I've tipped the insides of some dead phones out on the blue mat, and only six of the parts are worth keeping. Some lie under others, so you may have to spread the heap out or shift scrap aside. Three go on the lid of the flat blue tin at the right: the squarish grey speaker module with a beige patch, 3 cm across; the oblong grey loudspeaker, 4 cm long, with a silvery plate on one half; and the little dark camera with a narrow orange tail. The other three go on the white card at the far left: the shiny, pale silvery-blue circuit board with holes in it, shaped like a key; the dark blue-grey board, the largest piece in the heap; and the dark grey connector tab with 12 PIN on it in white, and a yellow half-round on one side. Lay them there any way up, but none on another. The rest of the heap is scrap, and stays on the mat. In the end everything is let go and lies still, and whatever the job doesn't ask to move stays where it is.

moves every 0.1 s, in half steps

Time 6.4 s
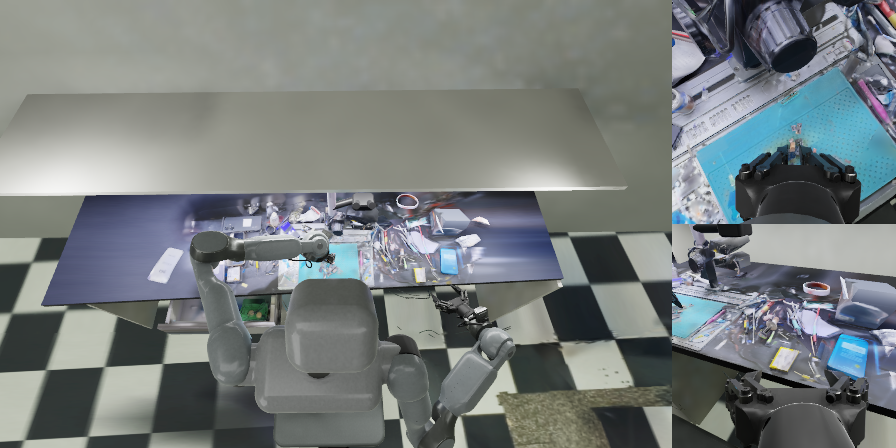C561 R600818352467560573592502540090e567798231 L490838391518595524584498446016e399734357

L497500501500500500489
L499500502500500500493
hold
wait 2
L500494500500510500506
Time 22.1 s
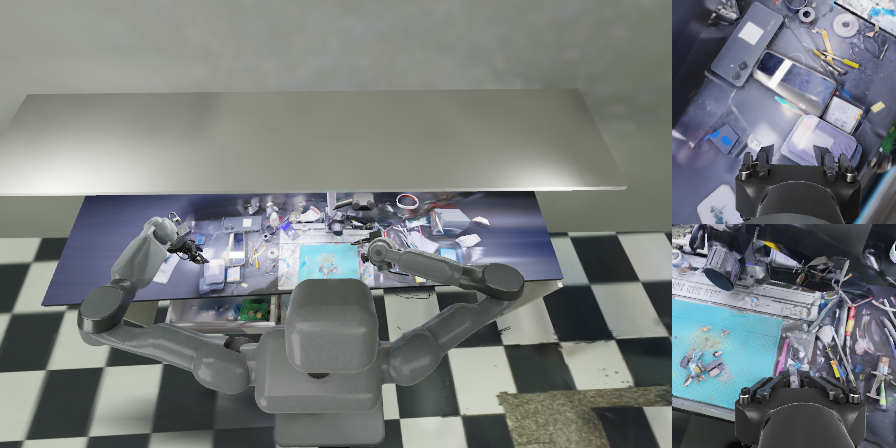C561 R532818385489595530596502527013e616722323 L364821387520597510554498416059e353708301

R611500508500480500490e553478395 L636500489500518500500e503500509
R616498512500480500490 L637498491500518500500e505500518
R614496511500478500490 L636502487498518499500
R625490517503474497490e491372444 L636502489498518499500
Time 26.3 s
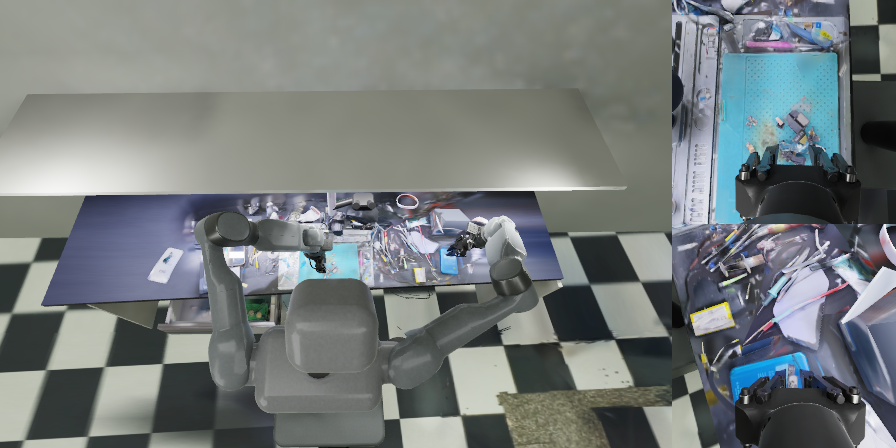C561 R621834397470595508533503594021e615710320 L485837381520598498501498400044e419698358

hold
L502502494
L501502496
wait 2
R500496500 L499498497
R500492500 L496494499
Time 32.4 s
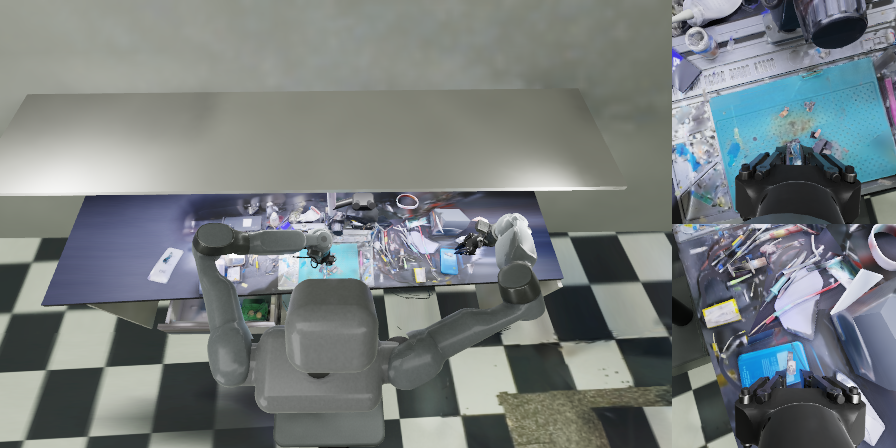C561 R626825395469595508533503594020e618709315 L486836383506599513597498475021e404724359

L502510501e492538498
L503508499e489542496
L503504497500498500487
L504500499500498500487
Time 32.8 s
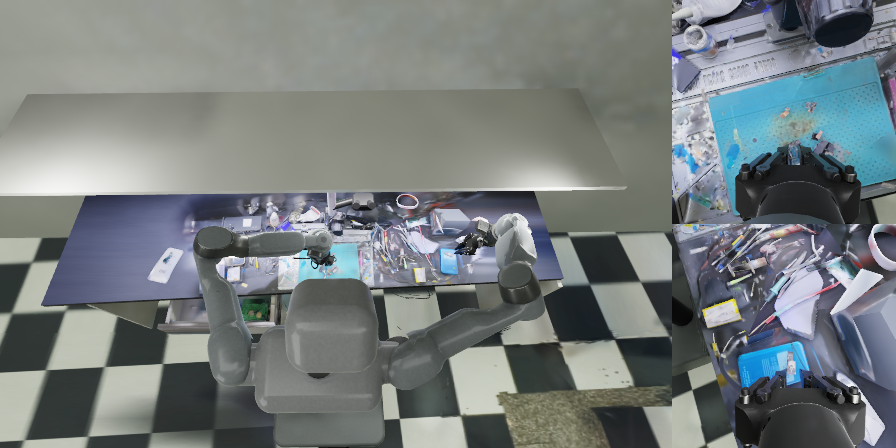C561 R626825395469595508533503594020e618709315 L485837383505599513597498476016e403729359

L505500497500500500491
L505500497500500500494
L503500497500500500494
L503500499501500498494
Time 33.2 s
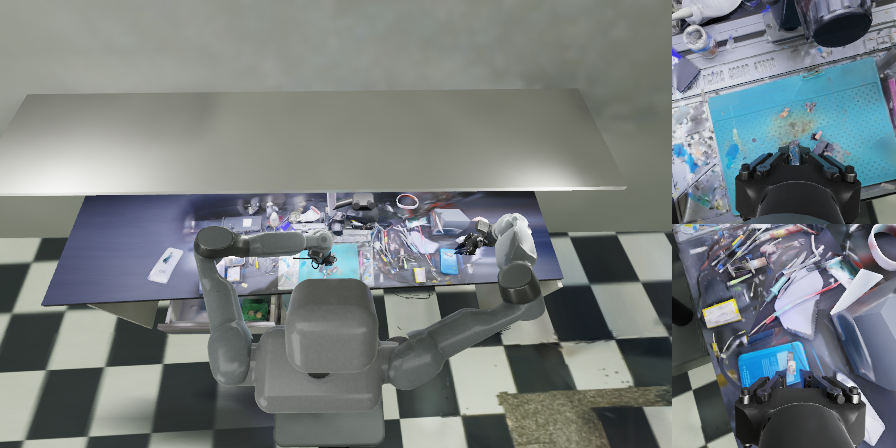C561 R626825395469595508533503594020e618709315 L486837383505599514597498476014e403729359

L501496498
L498494499
L495490503
L492486506e483518493
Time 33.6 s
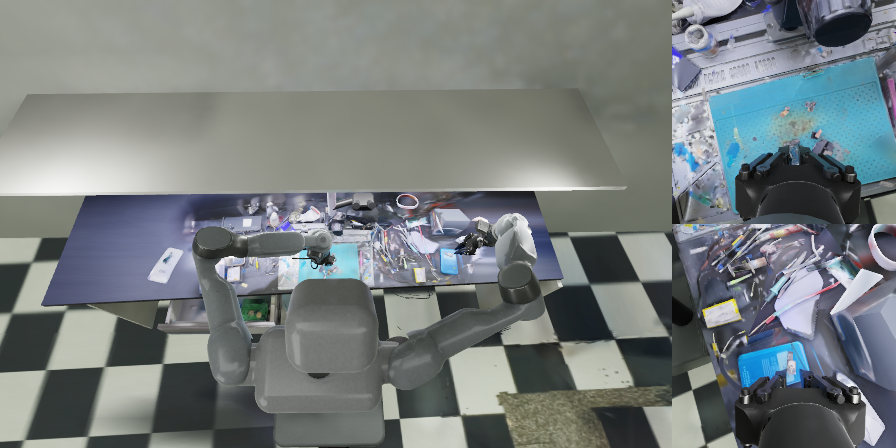C561 R626825395469595508533503594020e618709315 L485836383506599514597498476014e402729358

L492480504e482520492
L496476499
L500470500
L499468502
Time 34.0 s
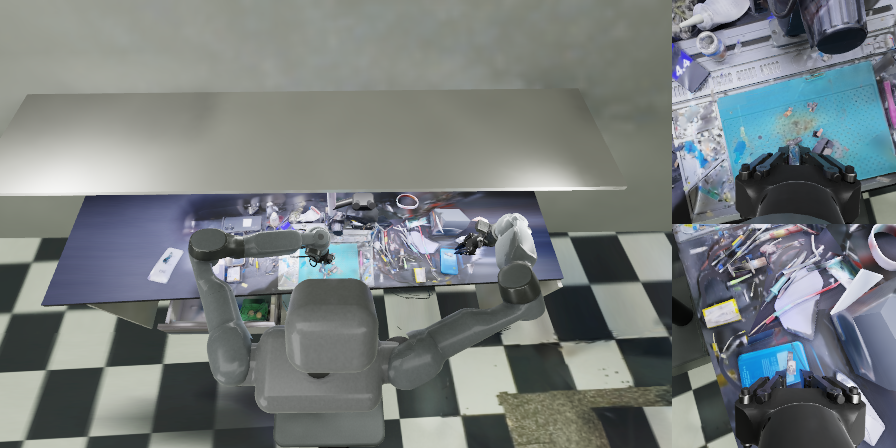C561 R626825395469595508533503594020e618709315 L484832383506599513597498476014e399730357

L499480502
L499492502
hold
hold
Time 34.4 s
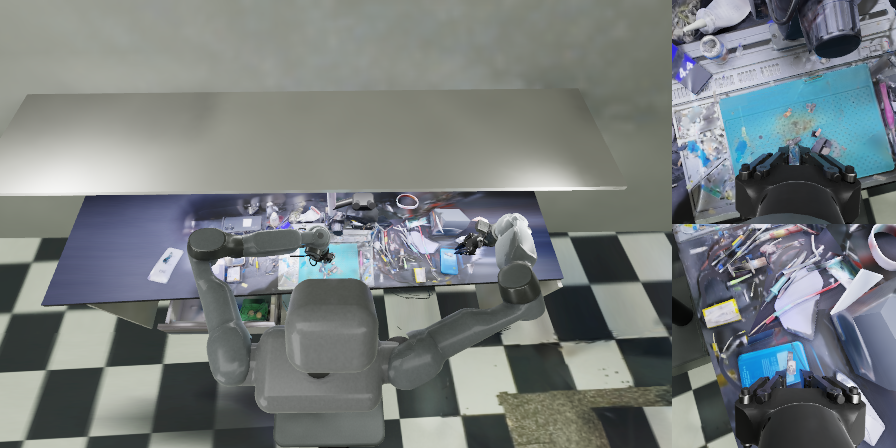C561 R626825395469595508533503594020e618708315 L484830383506599514597497476014e398729357

R488496498501494498515 L483490501500502500490
R478492495501490498515 L470482501500506500490
R456484492500484500511 L445474501500506500490
R444480491500480500500 L429470498500508500490
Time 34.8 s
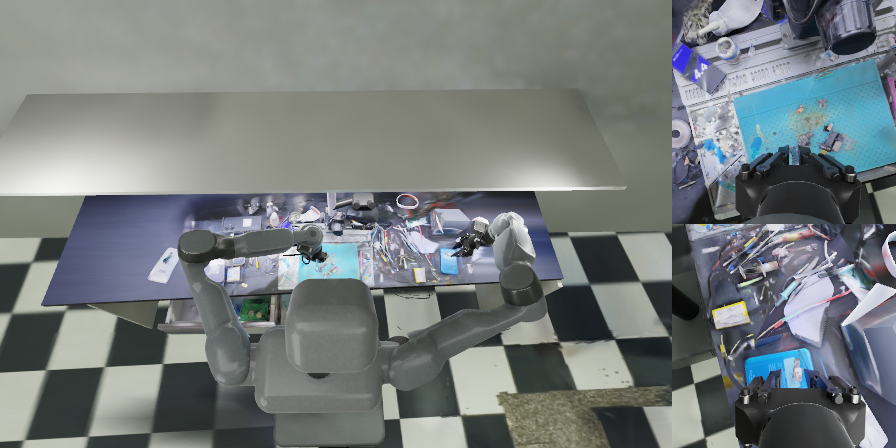C561 R622823393470595505526503597035e618706314 L476826383506599513596497472014e391726353

R421478490502476501500 L398470499500508500490
R407476489502476501500 L380470495500510500490
R399478488500478500500 L367478495502508501490
R398482490500478500500e499486491 L372484494502508501490
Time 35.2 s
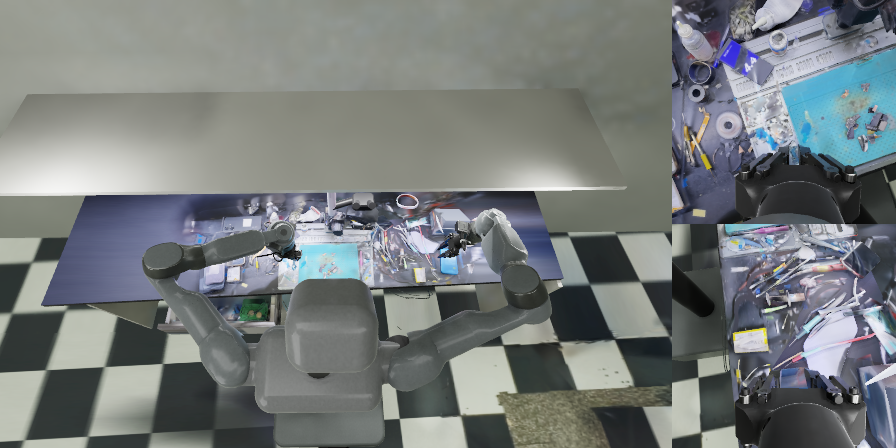C561 R605820390470595500510503599035e617702312 L453822382508599512594496466014e375717339

R398486490500476500500e498492499 L366492493499508502490e501308439
R394488491502476501500 L349492498501508504490e518324438
R396494492502476501500 L341496497501506504490
R397494494500476500500 L348498495501506504490
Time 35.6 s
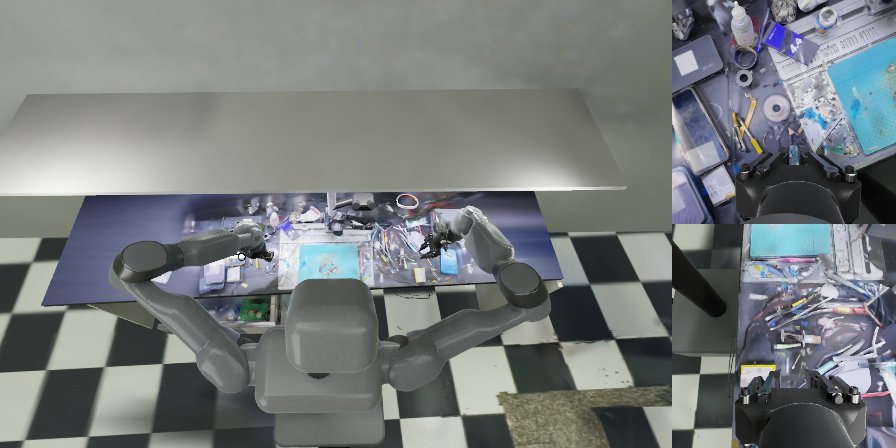C561 R585818389470595496494502600035e616699313 L425821381509599512591497459014e374690327

R399496493499478497500 L357500494499506502490e492450447
R397498492501476498500 L359498495499506502490e487466450
R396500490500476500500e478494535 L356498498501504503490
R399500488499476497500e475498538 L360500499500504500490
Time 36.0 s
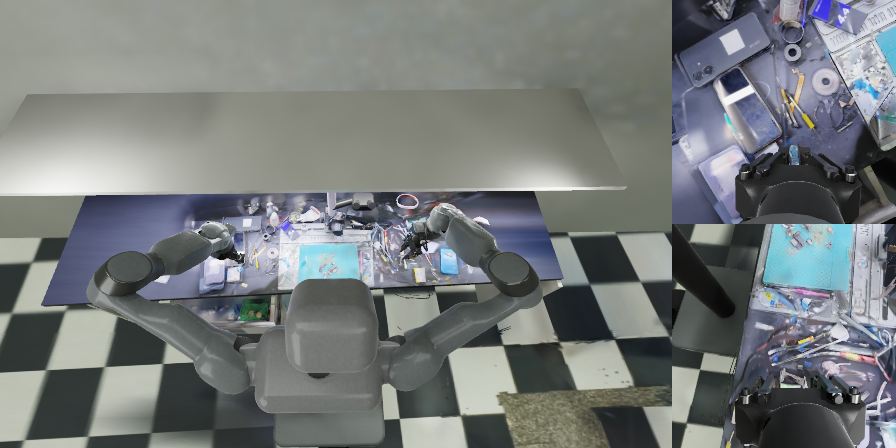C561 R566818388472596492479502598035e611696320 L397821380509599511588497453014e370684317

R396500490501476498500 L362500498500506500490e480496464
R396500492500476500500 L361498502502506501490e497488478
R398502490500476500500 L358496498501506503490
R396504490501476498500 L356498498499504502490
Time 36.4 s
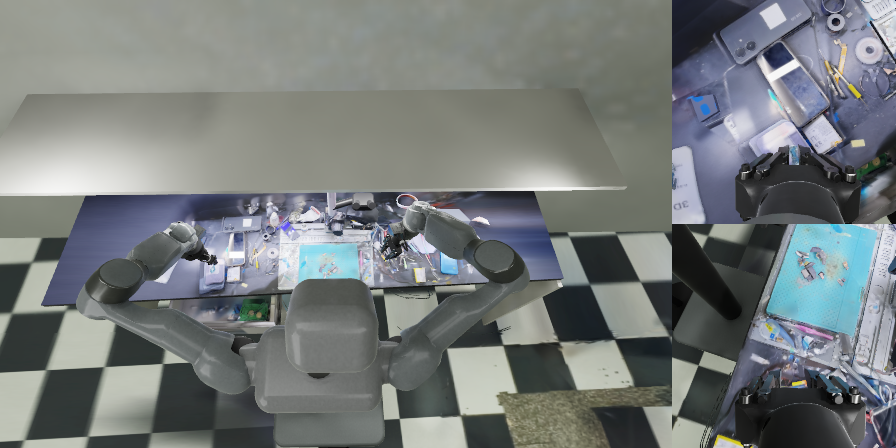C561 R547818387474596489464501593035e603695329 L370821379510599511585497448014e367685311

R397506488499476497500 L358498498499504502490
R395508487498476499500e449504555 L355500500501506503490
R397514488500476500500e449512555 L356504498501506503490e464550482
R399518487501476498500 L356508496499506502490e456566480
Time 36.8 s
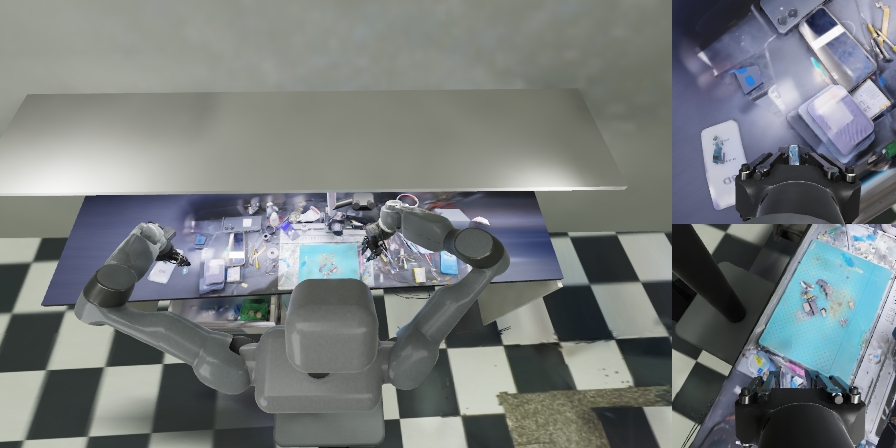C561 R527820386477596485450502587035e593695340 L342821378510599509582497443014e362691310

R399524487501476498500 L363516500503506499490
R399526488501476498500 L360520503502506501490
R411528488499478497500 L371526496501506503490e480578517
R420530489498476499500e441528546 L383528498501506504490e483582520
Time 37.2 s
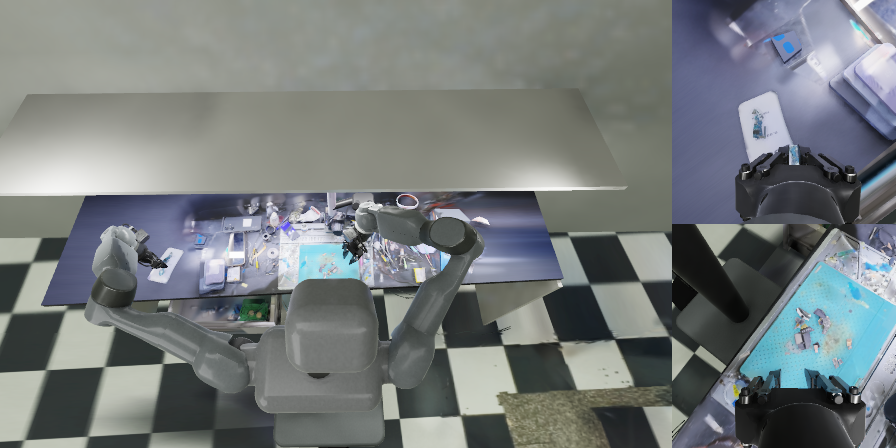C561 R510824384481596482437502578035e580697350 L318826378511599509578497438014e358705312

R438528491500478500500e455528536 L414528500502504501490
R451526490500482500500 L429526500499504502490
R466516493500488500500 L452518499499504502490
R476510496500490500500 L468510500
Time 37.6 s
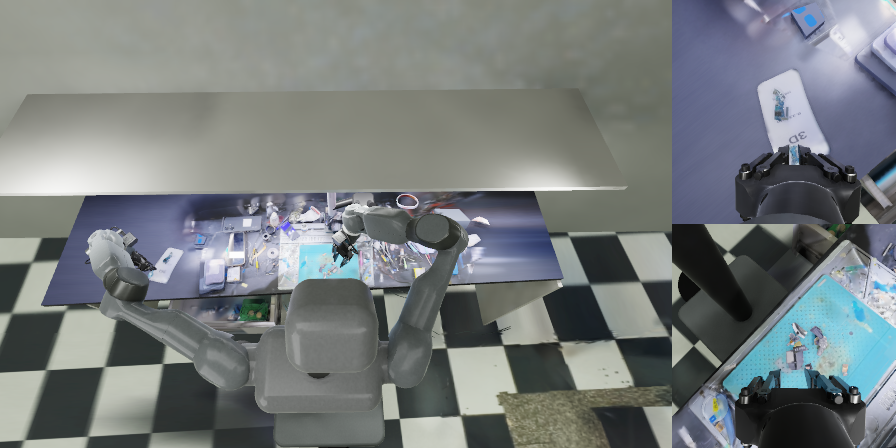C561 R502829383483596480429502570035e573701355 L306831378511599509576497435015e358716317

R487504500500494500500 L487504502
R494502500 L496502501
hold
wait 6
R490508491 L510510509
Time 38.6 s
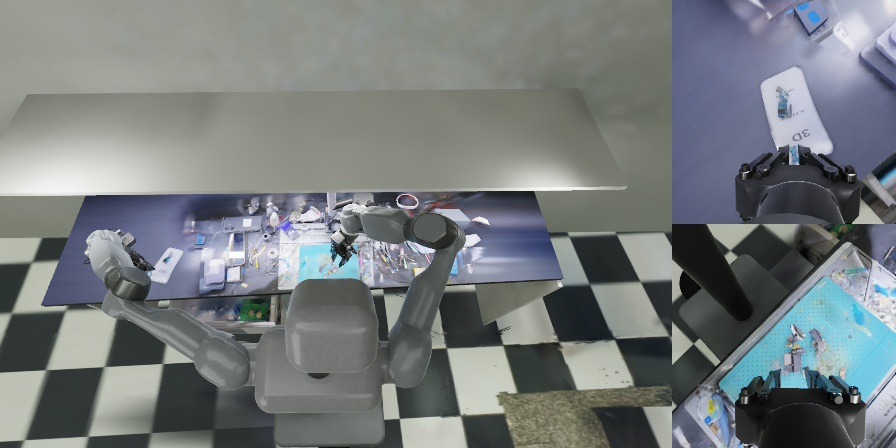C561 R500829383484596479428502569035e572702356 L305832378511599509576498435015e358718319

R482516484 L517520520
R483524482 L515528519
R488526486 L508530513
R496524492 L501526503
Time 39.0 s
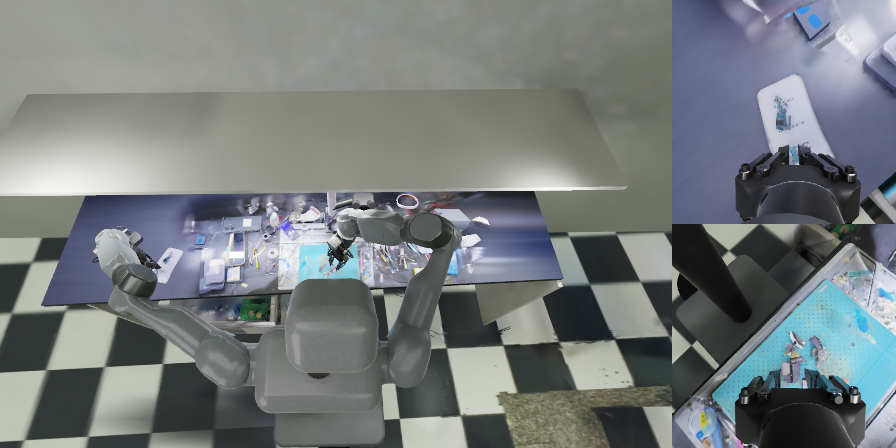C561 R497833381483596479427502569035e570703357 L308837381511599509576497435015e360721322

R499520496 L499520502
R503514499 L497512501
R502510501 L497508501
R502506501500502500482 L497502501500502500514
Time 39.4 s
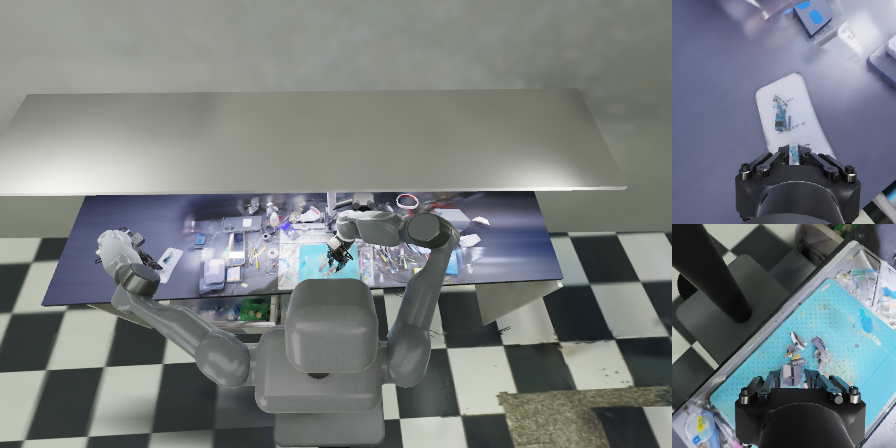C561 R497835380484596479427503569033e570705357 L308839381511599509576497435015e360723323

R502504501500502500482 L497500501500502500508
R499504502502502501486 L499500502500500500505
R498504506502502501491
R498504506502502501491
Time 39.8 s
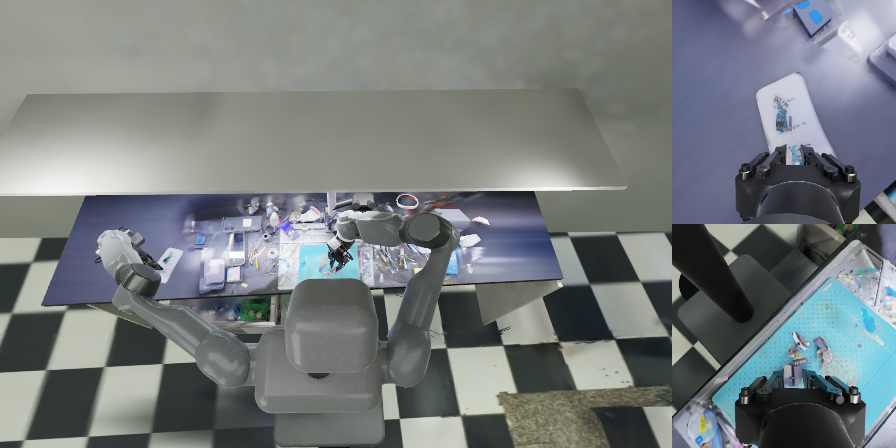C561 R498835380484596479427503569027e570705357 L307839382511599509576497435022e360723323

R498504506502502501491
R500500506 L500496500
R502498507 L500492500
R505494510 L497478495
R508490513 L493468489
R511486510 L485468482
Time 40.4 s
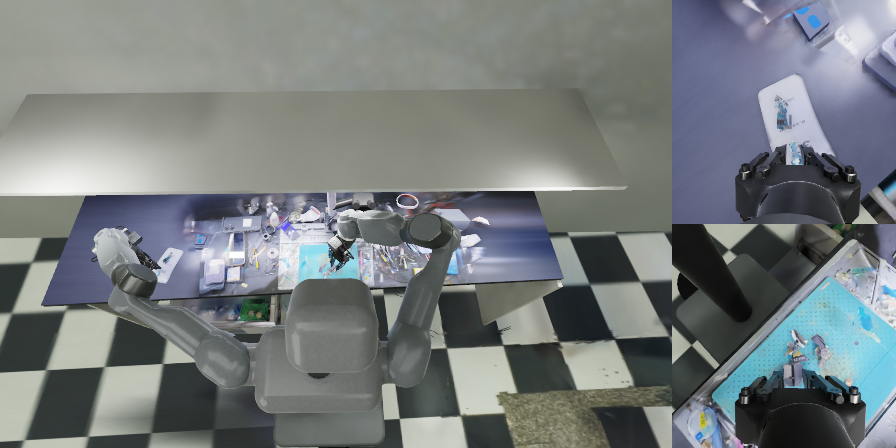C561 R498834381484596479428502569027e570704357 L307835381511599509575497434022e359720321

R508484507 L483476480
R505486504 L484482478e486490472
R504488501 L488486484e487492475
R502490501 L492488491
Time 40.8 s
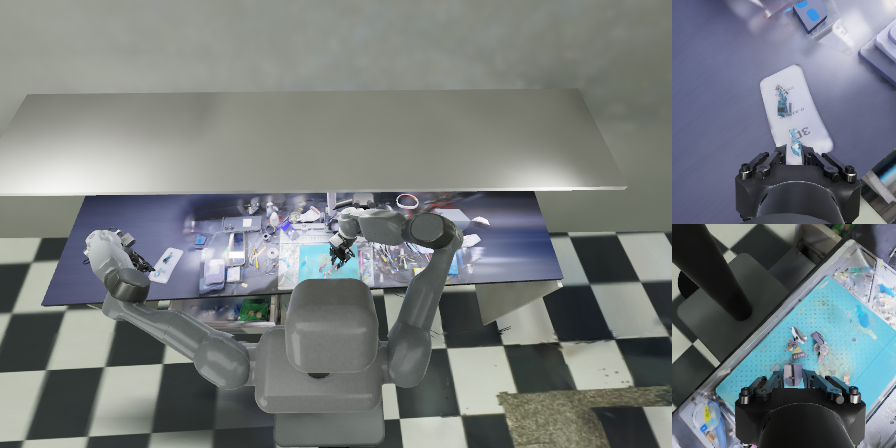C561 R500832382484597480428502569027e571703356 L304831377511599509576497435022e357719317

R500494500 L497492495
R500492500 L497498497
R500488500
R500486500
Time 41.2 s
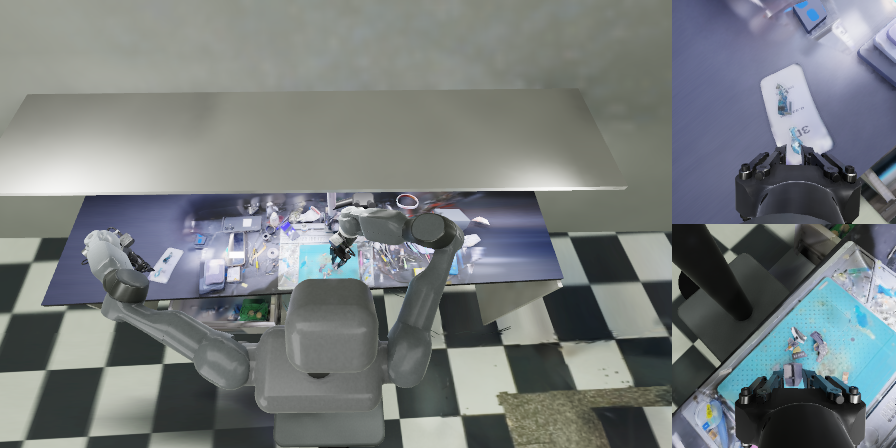C561 R500830382484597480428502569027e571702356 L304831377511599509576497435022e357718317

R498486499
R498488499
R500490500
R500494500
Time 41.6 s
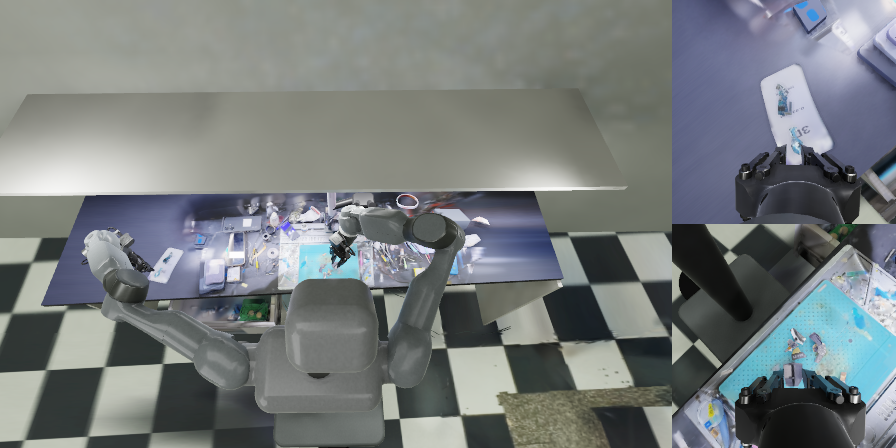C561 R500829382484597480428502569027e572701355 L304831377511599509576497435022e357718317

R500496500
hold
hold
R509492499500506500490 L513492498500500500511
R519486500500510500490 L528484498502500501511
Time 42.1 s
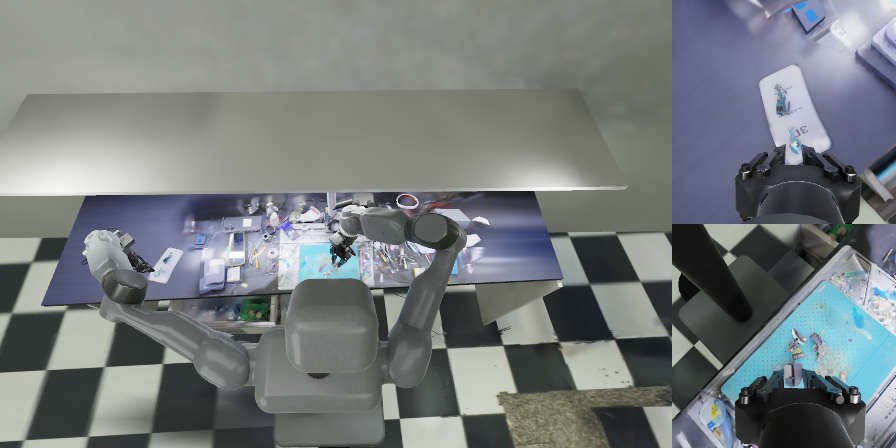C561 R500828382483597480429502571027e573700354 L305830377511599509576498435027e357716315

R535480501500516500490 L554474501502498501509
R550476501500520500490 L576470499
R569472501499522502490 L608468503
R582470501499522502490 L628470501501500496500
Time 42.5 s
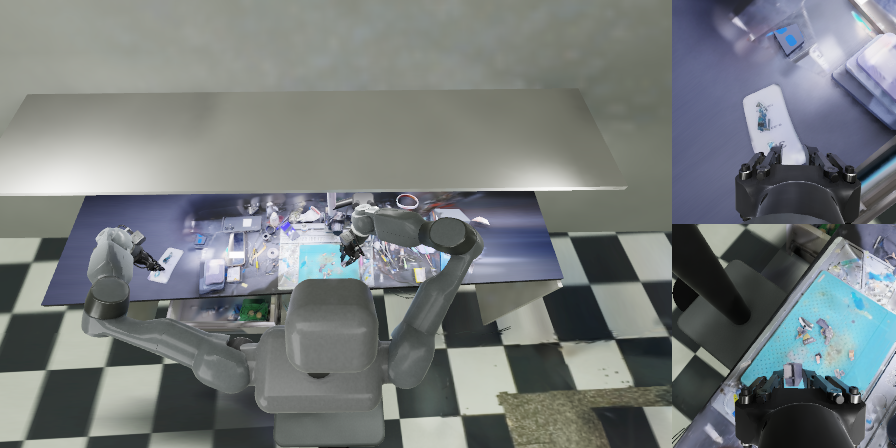C561 R511823381481596482439502579027e583697348 L320823376510599510577499437033e354707304

R592474502500524500490 L641478499e482490425
R592478502502522501490 L639486498e483504436
R592484500502522501490e579510437 L646490505
R594488501500522500490e578516435 L642490503503502499500
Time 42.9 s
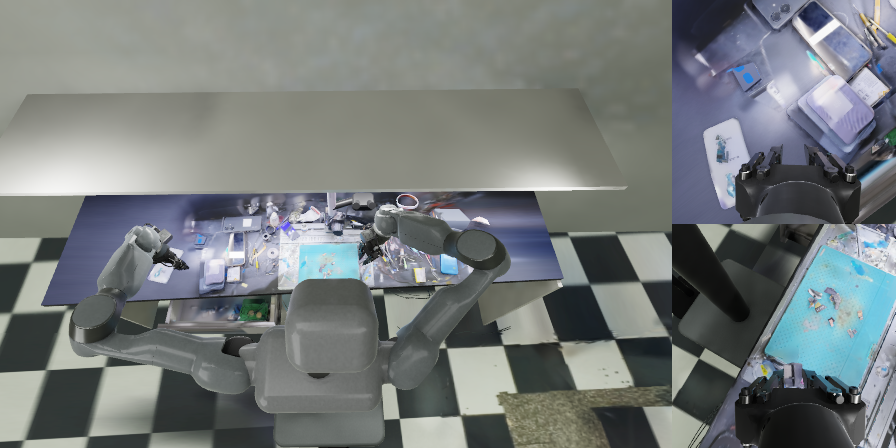C561 R529819381478597485451502587027e598696336 L346821376511599510578498438033e352705294

R590492500499522502490 L640498497
R594494501500524500490 L640500497
R595496499500524500490 L635498497501502498500
R592498500500522500490 L627500490
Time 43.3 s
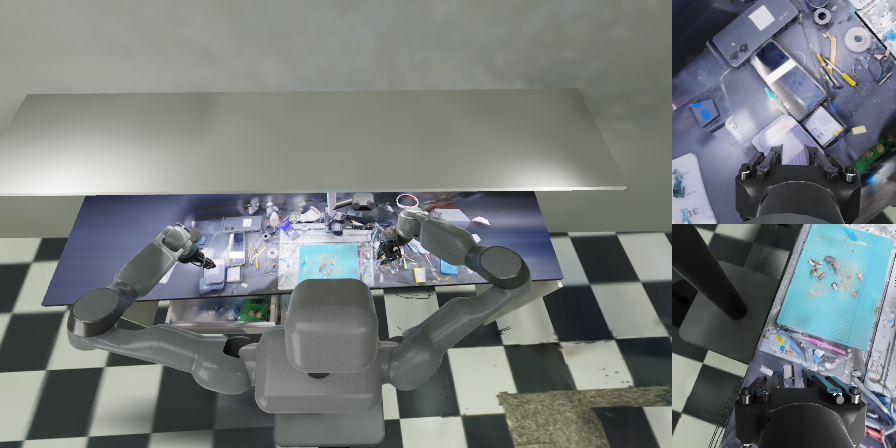C561 R547818381476596488465503593027e609699324 L374820377512598513579498439033e356697298

R592500500500522500490 L627506484e548434560
R594500503502522501490e551534432 L630504487497502501500e549444564
R594500503502522501490e547538431 L629502491
R592500502501524503490 L631502490500502500500
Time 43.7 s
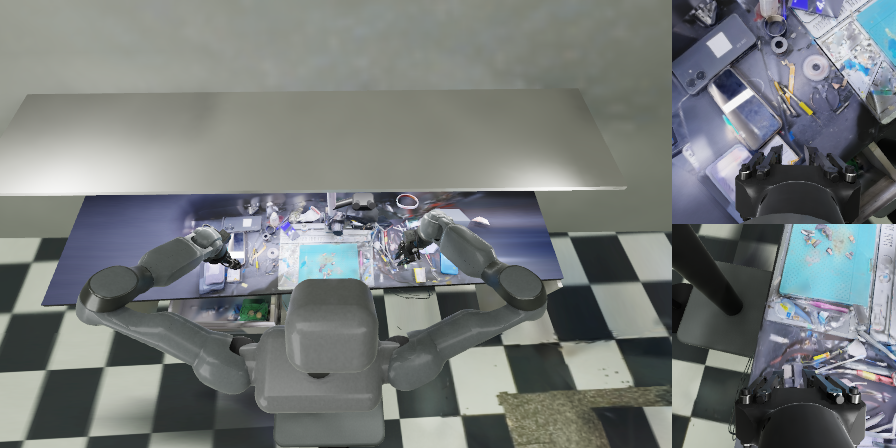C561 R564818380475597492478502597027e618705312 L400820376512598513580498440033e365688311

R594500503499524502490 L631502490e549474564
R594500501500524500490 L631502490500502500500e562470575
R594502503502522501490 L628502493
R592502502502522501490 L629502491
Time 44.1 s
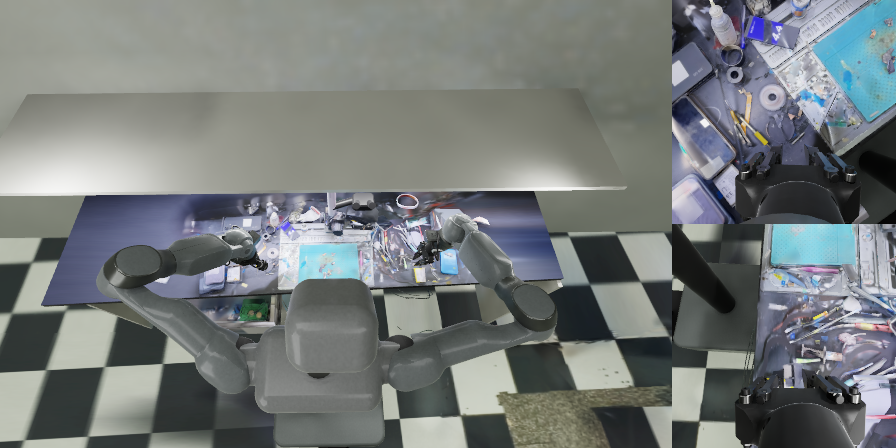C561 R583818380474597496493502600027e623711301 L426820376513598513580498441033e377683324

R592504500500522500490 L630502493500502500500
R592506500500522500490 L628502493e605472573
R594510501502522501490 L628508495500500500500e615474573
R592512500502522501490 L623512495
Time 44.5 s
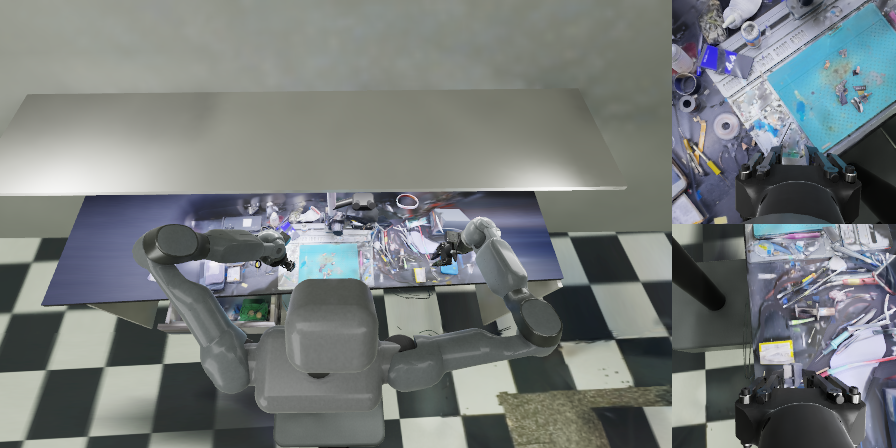C561 R601819380474597500507502600027e626717294 L453821375513598513581497442033e396680339

R590516500499522502490 L623520495
R590518500499522502490 L626524499
R583520497500524500490 L611530500502500501500
R573522496500522500490 L596532501e540566551
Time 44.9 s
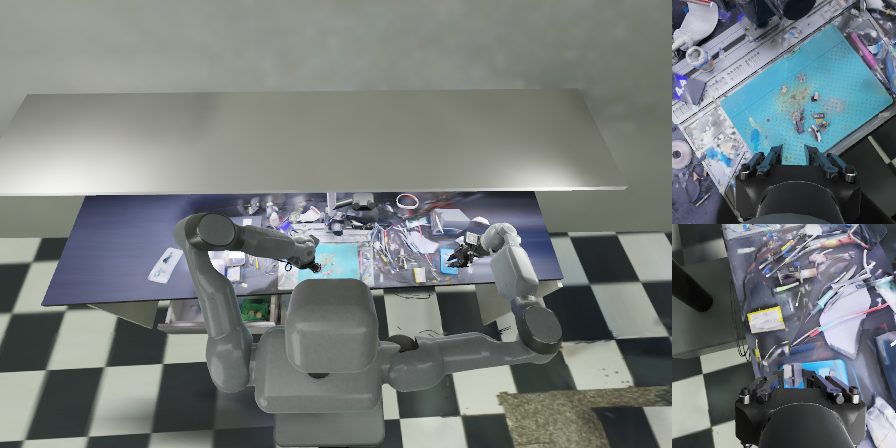C561 R617822380474596504522502598027e627720290 L477826374512598514581498442033e414685350

R558520497500518500490 L571530500e511576544
R547518498500516500490 L562528497
R528516497498514499490 L540520500501498498500
R520512496498512499490 L525514500e489548515
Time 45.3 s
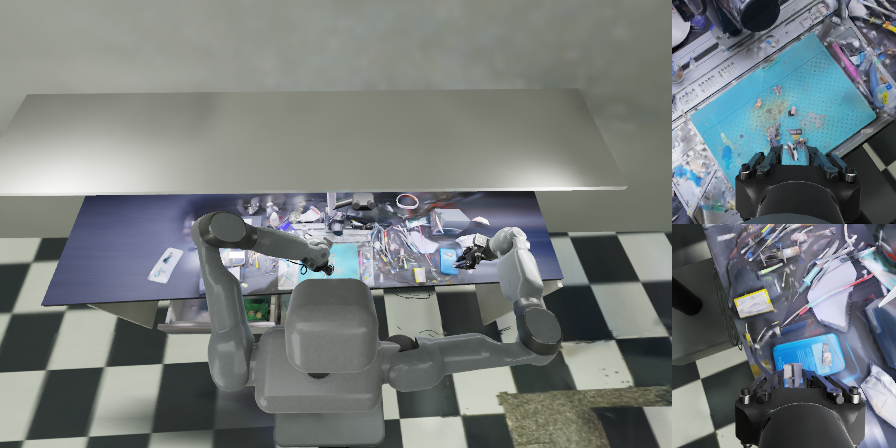C561 R625825379474596507532502595027e628722290 L487831374513598514582497442033e417695356

R509506497 L506506500e478540510
R505504497 L505502497
hold
hold
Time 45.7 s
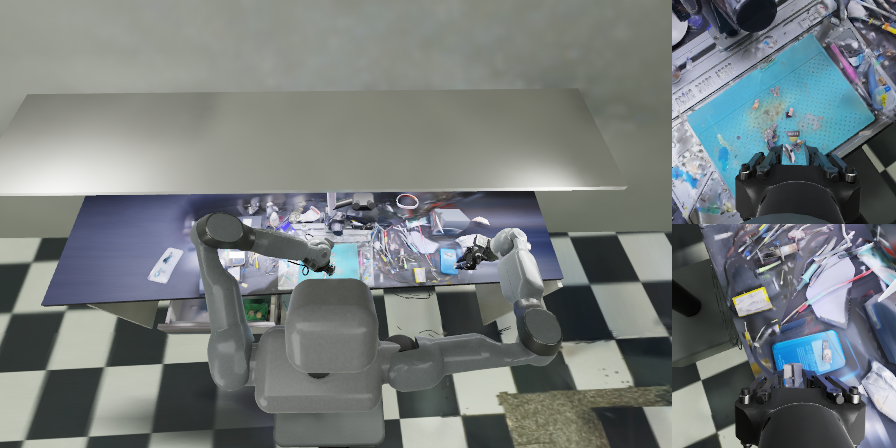C561 R625825379474596507534502594027e628722290 L488832374514598514582497443033e415700358

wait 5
R490510505 L507508511
R480522510 L514516521
R478530503 L515522519e498546514
R484532499 L512524514e489554513
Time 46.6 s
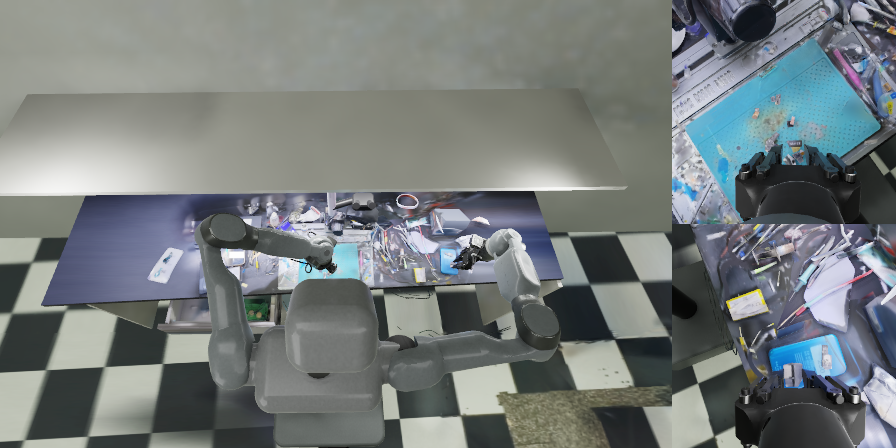C561 R623829381475596508535501594027e627720292 L490835378513598515582498442033e416704359

R490528499 L507524504
R494524498 L504520501
R499514497 L500514500
R499508497 L501510498e489528503
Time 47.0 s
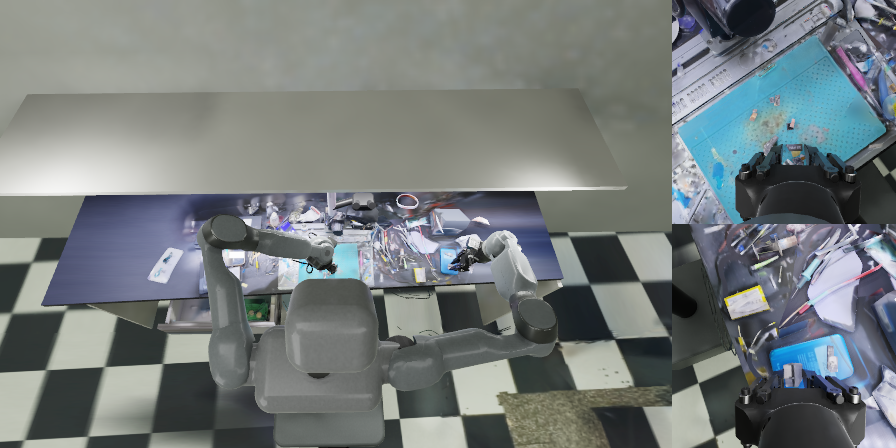C561 R622833381475597507534502594027e626719295 L490838378513598515582498442033e415709360

R497502501500498500514 L503504499500498500481e489524503
R497500501500498500508 L503502497500498500481
R497498501500500500505 L501502496500500500485
L501502496500500500491
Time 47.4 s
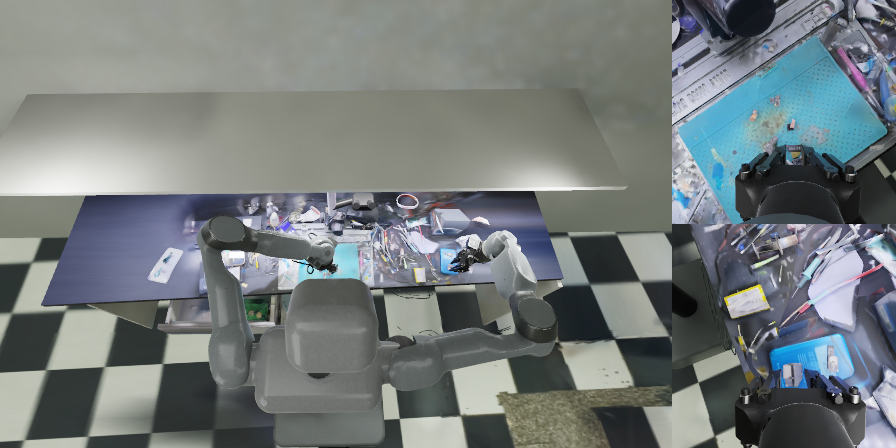C561 R622834381475597507534502594035e626719295 L491838378513598515582498443023e413711361

L501502496498500499491
L501502498498500499491
R497496501 L501498498
R498492499 L501494498
R504478499 L501490503
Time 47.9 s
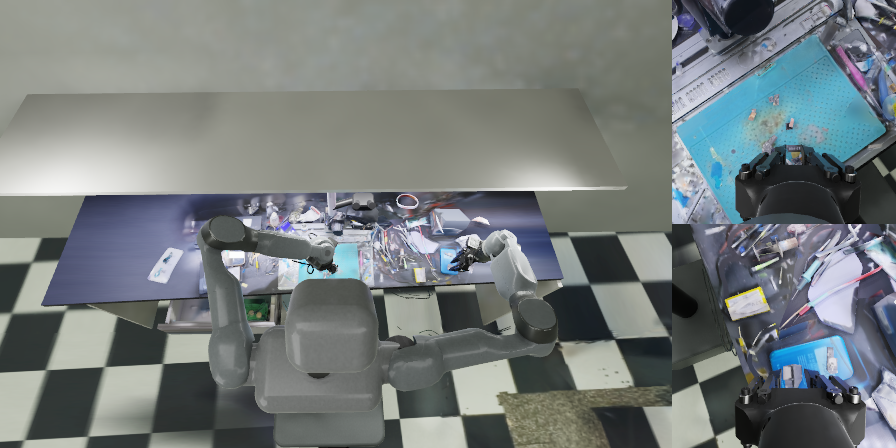C561 R622832381475597507534502594034e627719294 L491838378513598514582498443023e413711360

R511468497 L502488507
R520468496 L501484509e488506498
R523476495 L500484506e486506498
R523482493 L501486504
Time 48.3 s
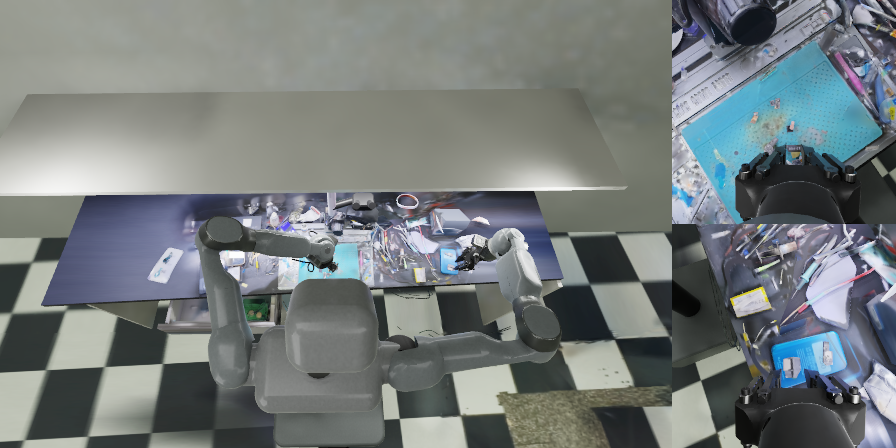C561 R625827380475597506534502594034e627721291 L491836379513598514582497443023e412711360

R521486494 L499490502
R516490495 L499490504
R509494497 L497492503
R504498499 L497490503
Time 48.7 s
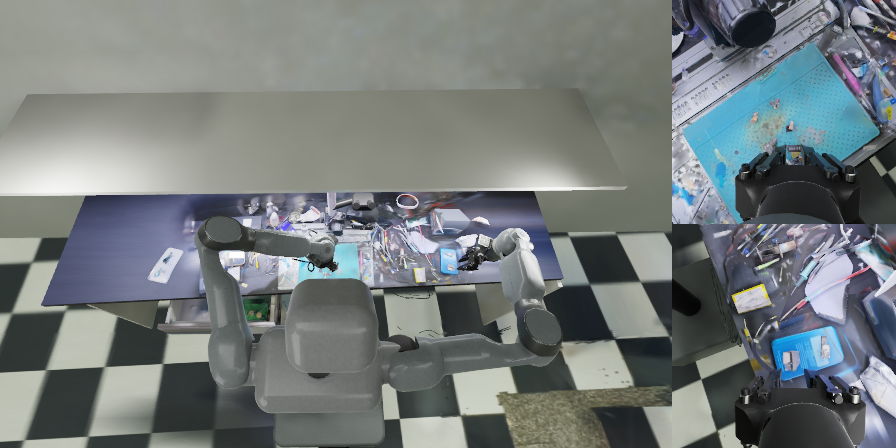C561 R627825379475596507534502594034e628722289 L491834379513598514582497443023e412711360

L497488503
L499486504
L499486502
L499486502
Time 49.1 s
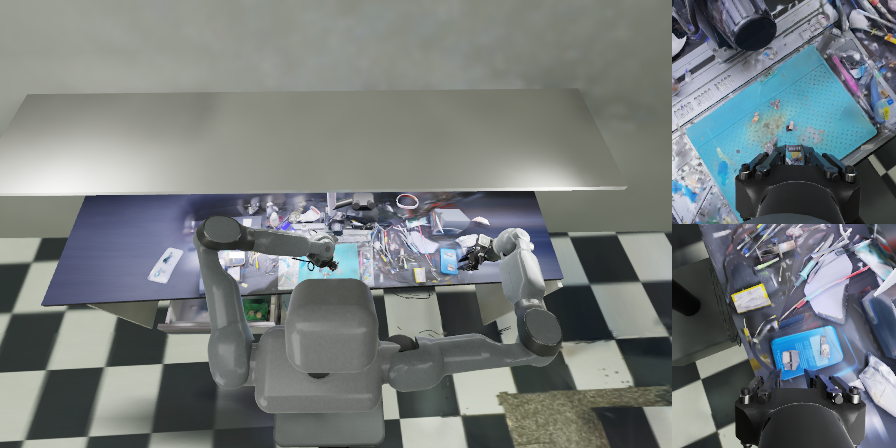C561 R627825379475596507534502594034e628722289 L491832378513598514582497443023e411709360

L497488503e490502497
L497492503e492504499
hold
hold
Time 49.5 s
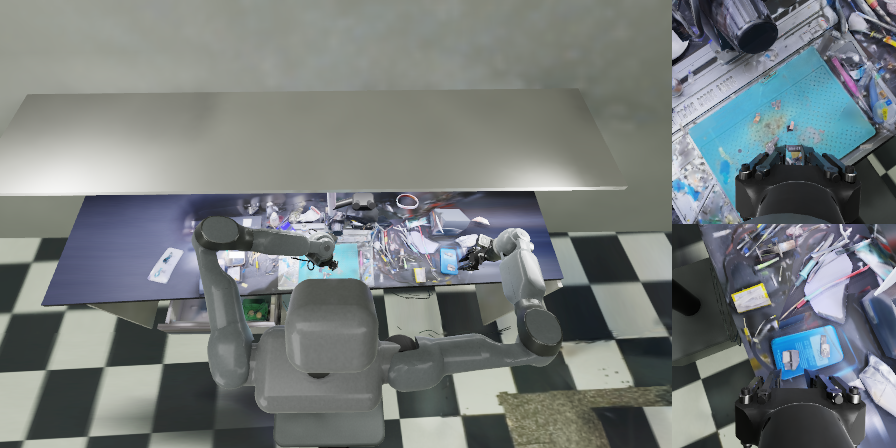C561 R627825379475597507534502594034e628722289 L491831379513598514582497443023e409709359

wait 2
R488496498500498500492 L485490501
R478492497500496500492 L472482502
R456484500502494501494 L446472504
R441480500 L428468502
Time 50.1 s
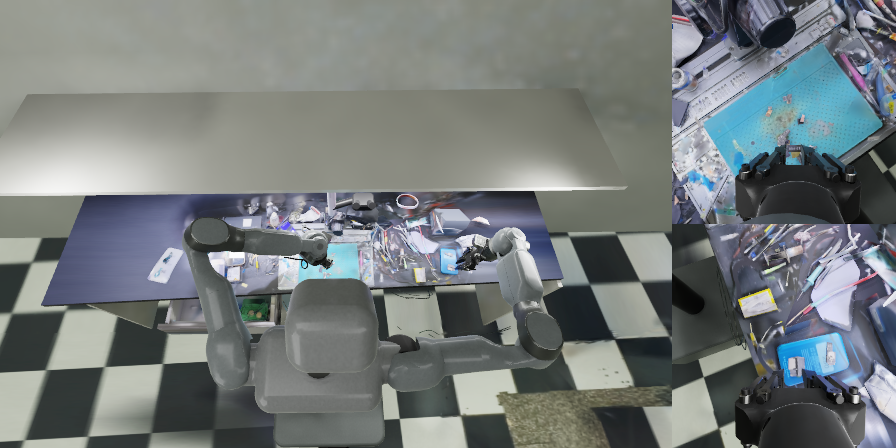C561 R622823378476597505532503595027e628724287 L483827379513598514582497443023e402707355

R415476502501494503500 L399466501502498501490
R399476501503492503500e502514488 L380466499
R395480500502492501500 L368476498e402466425
R393484499502494501500 L370484498498496499490e414466420
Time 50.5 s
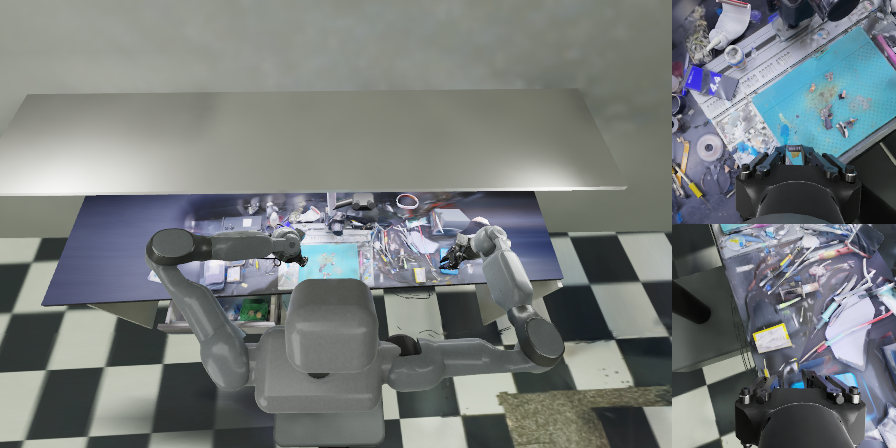C561 R604820377475597505529503596027e628725285 L459822379513598515582498443023e384701342

R394488497502492501500e499488510 L366490499
R394490495501492503500 L365494501
R395494494500492500500 L363498500e467440426
R397498492499492497500 L361498502
